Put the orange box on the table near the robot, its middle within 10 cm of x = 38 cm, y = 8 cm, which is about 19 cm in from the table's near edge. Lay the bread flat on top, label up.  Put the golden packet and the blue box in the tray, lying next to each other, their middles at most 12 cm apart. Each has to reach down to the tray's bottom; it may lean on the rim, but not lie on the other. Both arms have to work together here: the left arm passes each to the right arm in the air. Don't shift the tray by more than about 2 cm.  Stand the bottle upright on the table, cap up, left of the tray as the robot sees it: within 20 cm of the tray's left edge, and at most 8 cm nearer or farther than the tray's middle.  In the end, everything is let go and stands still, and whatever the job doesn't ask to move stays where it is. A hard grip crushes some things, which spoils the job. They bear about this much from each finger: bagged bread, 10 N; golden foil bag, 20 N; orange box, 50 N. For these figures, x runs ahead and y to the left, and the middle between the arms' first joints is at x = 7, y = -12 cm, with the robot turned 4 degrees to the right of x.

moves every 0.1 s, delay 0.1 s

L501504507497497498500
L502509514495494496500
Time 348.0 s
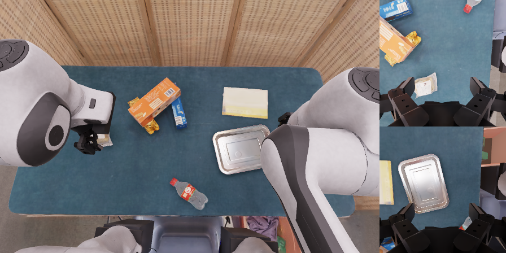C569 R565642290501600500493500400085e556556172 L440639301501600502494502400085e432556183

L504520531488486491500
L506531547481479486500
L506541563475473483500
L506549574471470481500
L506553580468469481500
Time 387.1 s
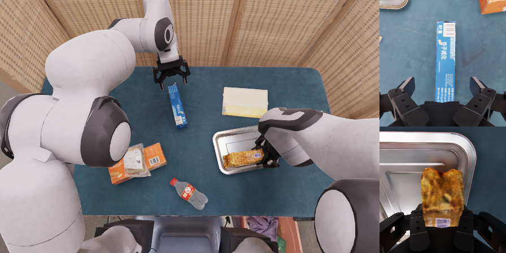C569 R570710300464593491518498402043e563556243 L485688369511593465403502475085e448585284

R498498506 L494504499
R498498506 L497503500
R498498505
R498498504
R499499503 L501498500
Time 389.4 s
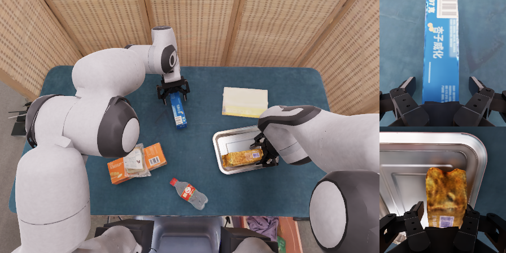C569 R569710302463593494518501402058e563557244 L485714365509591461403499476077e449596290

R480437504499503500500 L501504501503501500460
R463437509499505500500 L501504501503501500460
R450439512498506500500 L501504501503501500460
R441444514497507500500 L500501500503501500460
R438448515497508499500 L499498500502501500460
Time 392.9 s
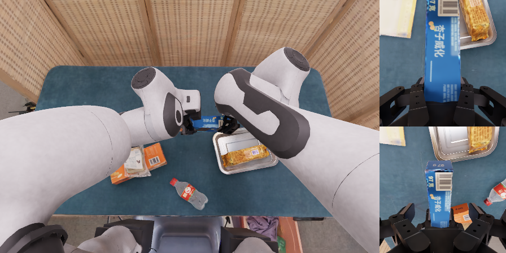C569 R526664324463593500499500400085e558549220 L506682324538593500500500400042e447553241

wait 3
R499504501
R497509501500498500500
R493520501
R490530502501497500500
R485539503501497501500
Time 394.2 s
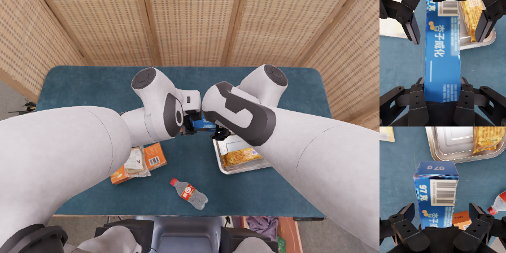C569 R522680322464593498502499400085e555551229 L506682324538593500500500400042e447552241

R493507506501500501460
R495503506501500501460
R495501507502500502460
R495501507502500502460
R495501506501500502460
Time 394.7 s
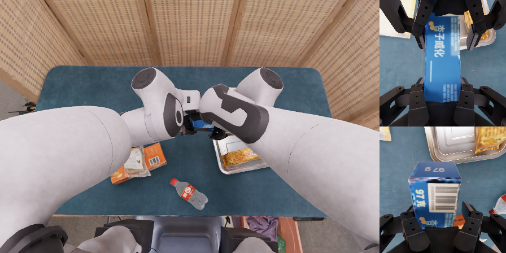C569 R521682323464593498502499400060e554552232 L506682324538593500500500400042e447552241

R495502504501500502460
R494502501500499502460 L500499503
R494502501499499501460 L501498504
R495501501499499501460 L501498504
R496501500499499501461 L502498504
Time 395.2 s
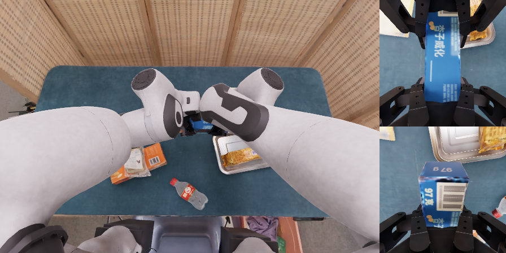C569 R521683324463593500502501400040e554552232 L505683323538593499500499400042e447553241

R496501500499500501461 L503498503
R497501499 L503498503
R498501499 L504498502
R498500499 L504498502
R498500498 L504498502
R498500498 L504497502500500500540
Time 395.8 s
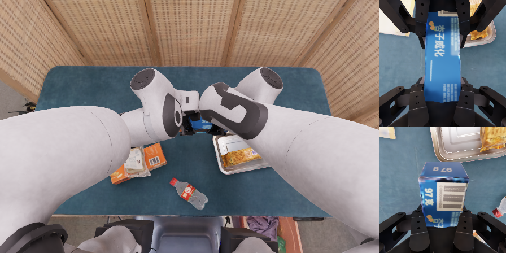C569 R520683324463593500502501400040e553552233 L505683324538593500500500400042e446553241

R498501498 L504497501500500500540
R498501497 L501490501500500500540
L494485499500500500536
R506499500 L482473493498500501528
R511498501 L471462488497501502519
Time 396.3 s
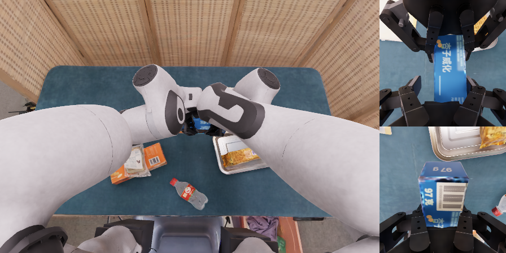C569 R518684323462592498503499400040e553552234 L508679326539592501499502400071e446552240

R521499503 L465471469494507502510
R530500503 L462485452491511502500
R547503502502498499490 L464513430488518502500
R560506500502497499490 L466535415486523502500
R575510498502495499490 L468548406485526501500
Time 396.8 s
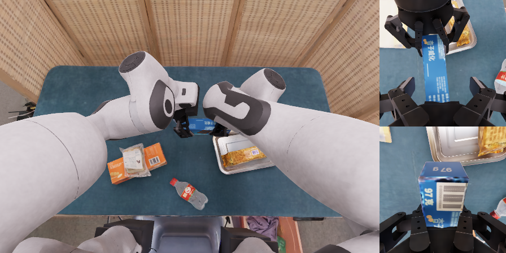C569 R524685323462592497504499400040e554553235 L504669317540591490486496401085e442550231

R584513496501493499490 L470552403484527500500
R588515494501492498490 L473549405485527499500
R589516493501491498490 L476546409485526499500
R577520495501492497490 L480538425487521499500
R566523498501492498490 L482531439489516499500
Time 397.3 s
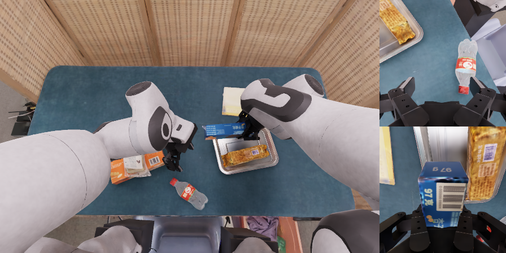C569 R552691321461592495511499401040e560554239 L498684288533587463455480413085e442549230

R544531501501494497490 L484522459493510500500
R526538503500495497490 L486514472495505500500
R514539505500497497490 L486510479496503500500
R508537508502499498490 L487508482496501501500
R508527509503500498490 L487508482496501501500
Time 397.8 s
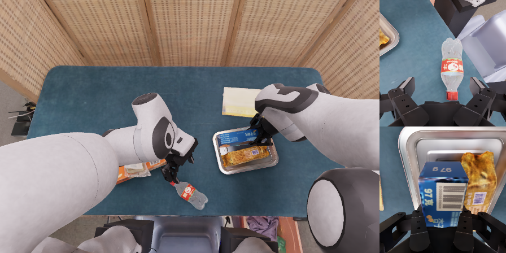C569 R564704318461592491518498402040e563559248 L497689280529585456446477419085e444550232

R509518510503500498490 L487508482496501501500
R511508509503500497490 L488507485497501501500
R512501509503501497490 L490505490
R512498508503501498490 L494501496
R512497507503501498490 L497499500
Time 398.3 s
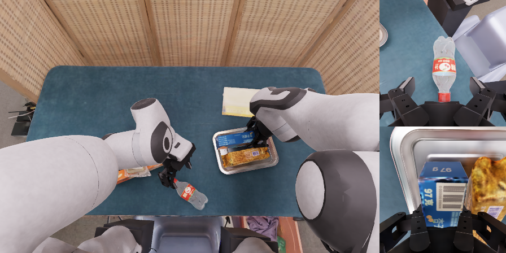C569 R563710319461592490518497402040e563562254 L495691275528584453445474421085e444550232

R512497507503501498490 L499498501
R511497507503501498490 L500498501
R510498506503501498490 L500498501
R506498504 L500498501
R503498501 L500498501
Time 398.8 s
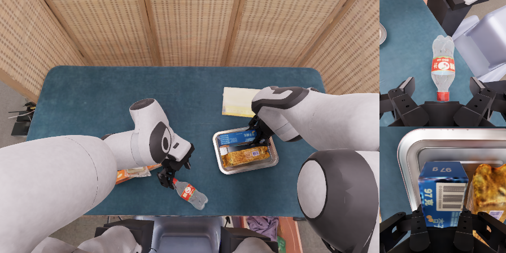C569 R565710321463592493517499402040e563562254 L494691275528584453445474421085e444550232

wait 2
R499499499
R499498499
R499498499
R499499499
R499499499
R499499499
R499499498
R499499498
R499500498
R499500498
R499500498
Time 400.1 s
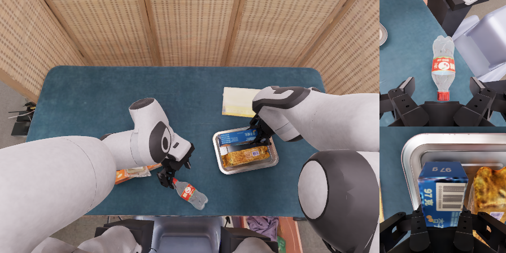C569 R566710321463593494517500402039e563562253 L494691276528584453445474421085e443550232

hold
hold
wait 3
R500504500 L501505497
R500507500 L503510494
R500509500 L507523486
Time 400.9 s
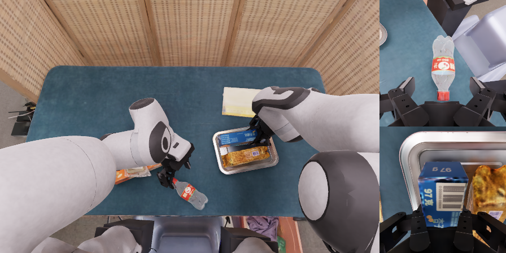C569 R566710321463593494517500401039e563562253 L494691275528584453445474421085e444550232

R501511500 L511535480
R501511501500499500518 L516546476
R502510502499499500518 L519552474
R502509502499499500518 L518549477
R502508503499500500512 L516544481
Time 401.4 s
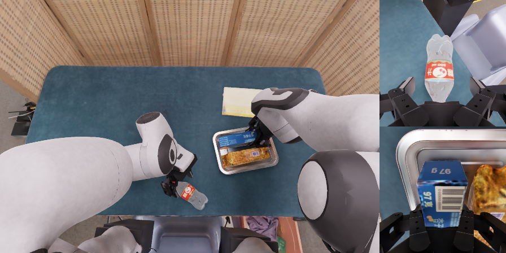C569 R565710320463593494517501401049e563562253 L497702268527583452445472421085e448552238

R502503503 L512533488
R502498503 L510524494
R502485503 L508515499502500499460
R502472503 L508509503502500498460
R502456502 L508506504503500498460
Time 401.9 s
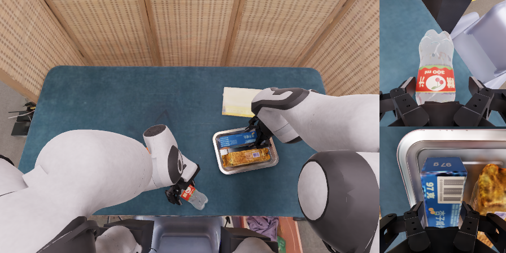C569 R565710321463593495517501402057e563561252 L498711262526583451444471422077e453555246

R503444499 L508506504503499498460
R503440496 L508505504503499499460
R503441494 L507504504502499499460
R502453491497500499528 L506497504502500499460
R502465490497500498528 L505490504502500499460
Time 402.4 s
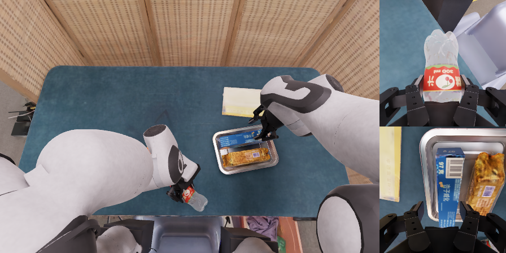C569 R565691323462592496518503402059e563555242 L499711263527583451444472422053e453555245

R502481489496500498525 L505474503502499499460
R502492489496501498516 L504460502
R503499489495501498508 L503456500
R504501490495501498500 L499458499
R504501491496500498500 L495470497
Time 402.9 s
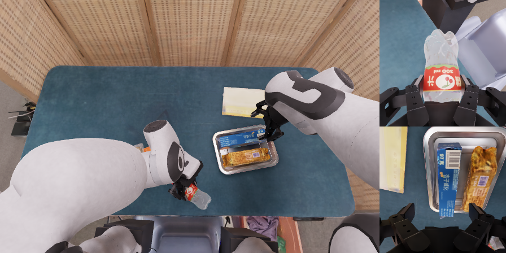C569 R565684323462592497518504402085e563553235 L502703264529583452444474421053e450553239

R505500492496500498500 L492482495
R504499494497500499500 L491491495
R502499496 L492496495
R501498499 L493497496
L494497497
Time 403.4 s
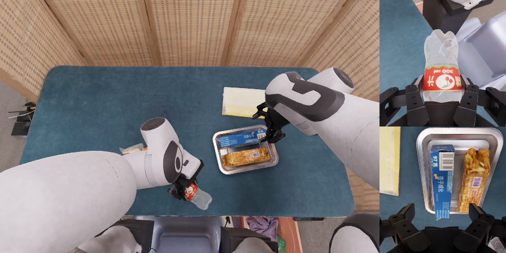C569 R566685321463593493518500402085e563553235 L502697264529583453444475421053e447550232

L495497498
L497497499
L498498500
hold
hold
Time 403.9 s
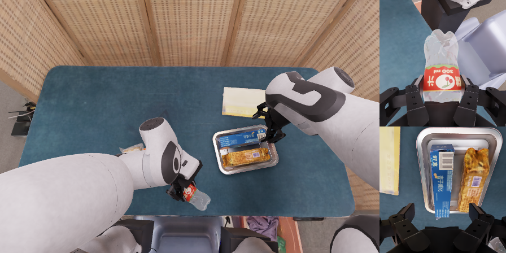C569 R566684321463593493518500402085e563553235 L500697263528584453445474421053e446550231

hold
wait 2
L501499504503501503490
L501498507506502507490
L501494517513503514490
L504490527520504520490
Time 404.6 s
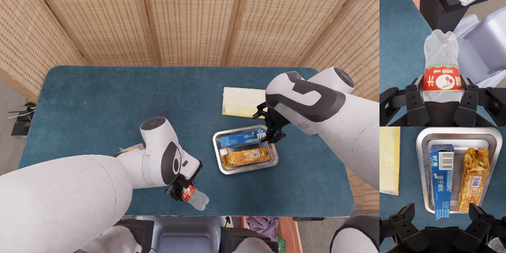C569 R566684321463593493518500402085e563553235 L499696264524586454445473421053e446550230

L507486535527505525490
L511483538530505527490
L512483539531505528490
L513484539531505527490
L513489539530505527490
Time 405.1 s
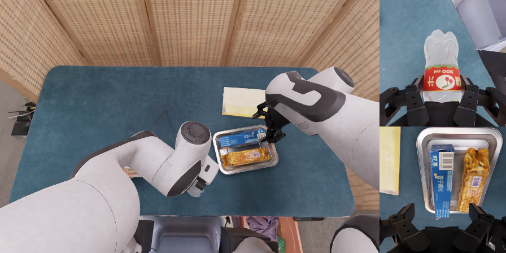C569 R566684321463593493518500402085e563553235 L497691276486598485447480418053e446549224

L511493539529504528490
L513500539527504528490
L516507539526504528490
L518513537525504528490
L520517534525504528490
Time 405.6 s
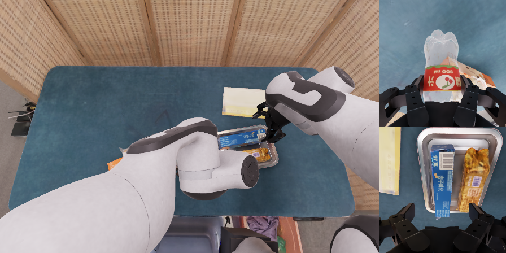C569 R566684321463593493518500402085e563553235 L495685292449582528445494416053e452552230

L521524528521503525490
L521530523518503522490
L518536516512501515490
L514539510506500510490
L511534504502499505490
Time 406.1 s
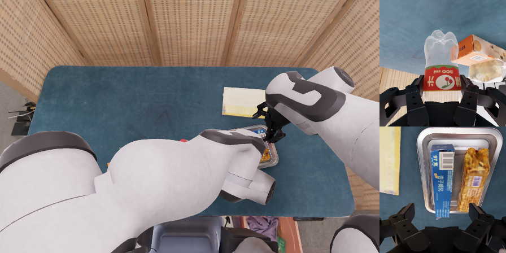C569 R566684321463593493518500402085e563553235 L497689302431553550442501419053e467562249

L510526501
L509518499
L509512498
L509509497
L509509496
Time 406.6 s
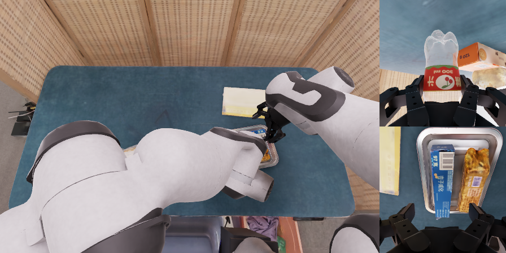C569 R566684321463593493518500402085e563553235 L498694304429550550443501418053e472568255

L508509495
L507509495
L504507496
L502505498
hold
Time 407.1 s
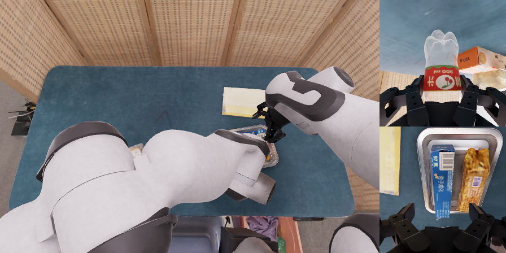C569 R566685321463593493518500402085e563553235 L500696303429550550442500419053e474569255

hold
L499498500
L499498500
L499498499
L499498499
L499498499
L499498499
L499498499
L499498499
L499500499
L499503499
L499504499
L499506499
L499506499500500500532
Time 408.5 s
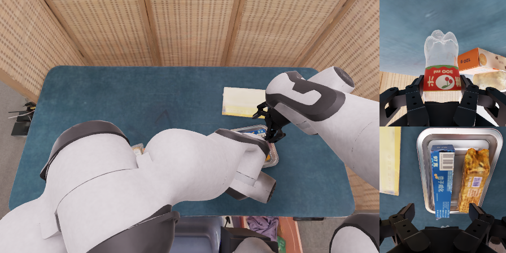C569 R566685321463593493518500402085e563553235 L500697303429550550443500418053e475570256

L499506499500500500532
L499506499500500500532
L499506499500500500525
L499506499500500500516
L499506499500500500508
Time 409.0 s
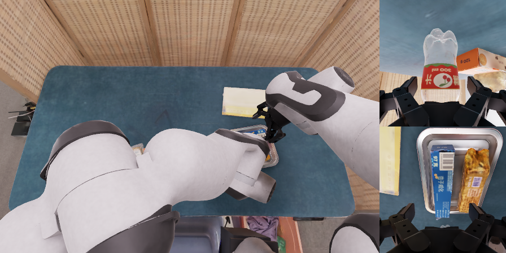C569 R566685321463593493518500402085e563553235 L500697303429550550443500418081e475570256

L503502497
L507497495
L518487489
L527479483
L534471478
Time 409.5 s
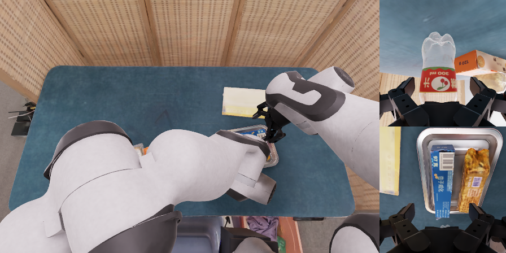C569 R566685321463593493518500402085e563553235 L501698301429550549443500418085e476570255

L537467476
L530469481
L523474486
L513482493
L506488498
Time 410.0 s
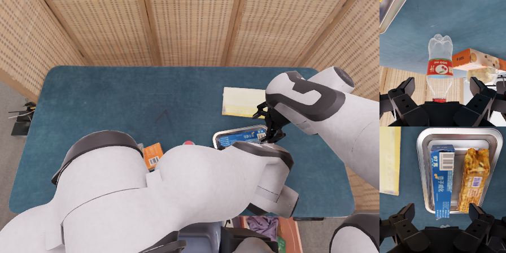C569 R566685321463593493518500402085e563553235 L512690294429550551443502418085e478569251

L502492500
L501493500
L501494500
L501495500
L501496499
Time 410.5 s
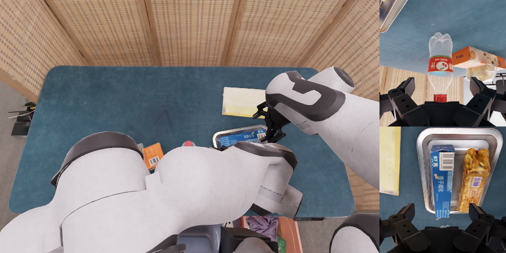C569 R566685321463593493518500402085e563553235 L513688294429549550443500418085e478569250

L500498499
hold
hold
hold
L498501500
hold
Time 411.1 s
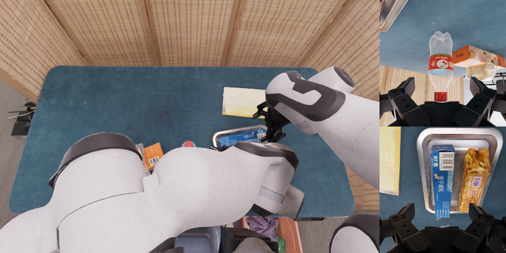C569 R566685321463593493518500402085e563553235 L513687294429550550443500418085e477568250

hold
hold
hold
hold
hold
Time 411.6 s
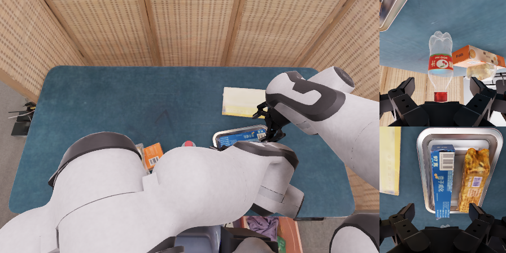C569 R566685321463593493518500402085e563553235 L513687294429550550443500418085e477568250

hold
hold
hold
hold
hold
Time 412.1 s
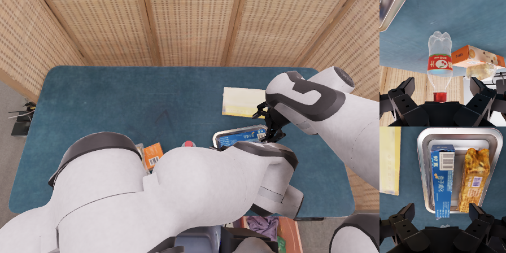C569 R566685321463593493518500402085e563553235 L513687293429550550443500418085e477568250

hold
hold
hold
hold
hold
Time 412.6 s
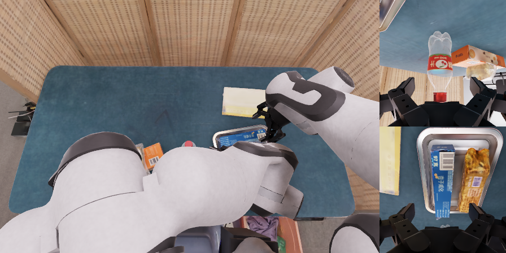C569 R566685321463593493518500402085e563553235 L513687293429550550443500418085e477568250

done
